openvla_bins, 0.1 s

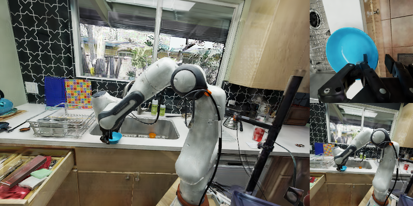R -294 242 816, -5 83 55, -13 54 -83, 40. Camera 539, 10 -95 -29

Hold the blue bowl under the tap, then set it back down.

128 129 129 128 128 128 118
